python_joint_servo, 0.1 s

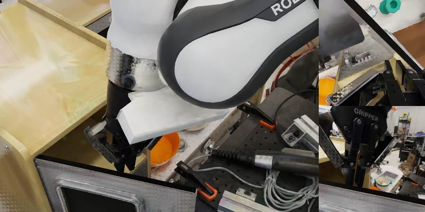R joints 20 -15 23 -149 20 142 44, 321 325 495, 2 20 -98, 28 94 20, 14. Camera 34 556 991, 48 -51 -71, -73 -68 0
arm.servo_j([0.348, -0.268, 0.409, -2.603, 0.353, 2.474, 0.776])
arm.gripper.move(0.014)

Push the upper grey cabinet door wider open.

arm.servo_j([0.370, -0.195, 0.402, -2.544, 0.399, 2.455, 0.725])
arm.gripper.move(0.015)
